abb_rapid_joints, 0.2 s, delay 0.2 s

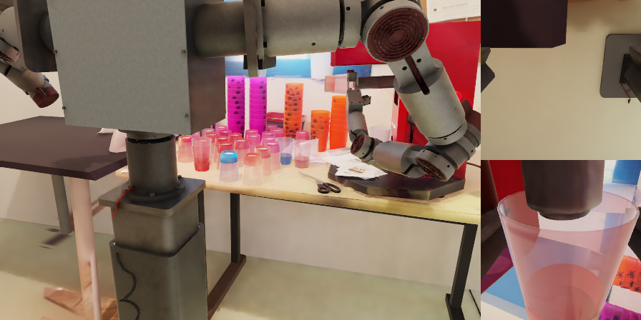R joints 119 -57 -123 -68 74 -36 55, 628 -338 324, 91 18 37, 38 0 -93, 71. L joints 36 47 -64 -114 -80 130 -69, 308 471 184, -3 1 -100, 0 -100 -1, 82. Camera -682 -428 456, 89 33 -30, 34 -94 -1
T_ROB_R: MoveAbsJ [119.0,-57.4,-122.8,-68.2,74.1,-35.9,55.2], vmax, fine, tool0;
T_ROB_R: g_MoveTo 71.1;
T_ROB_L: MoveAbsJ [36.0,47.3,-64.4,-113.7,-80.5,130.4,-69.4], vmax, fine, tool0;
T_ROB_L: g_MoveTo 82.0;

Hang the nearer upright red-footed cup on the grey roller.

T_ROB_R: MoveAbsJ [118.4,-54.1,-123.2,-68.1,74.3,-36.5,58.5], vmax, fine, tool0;
T_ROB_R: g_MoveTo 64.8;
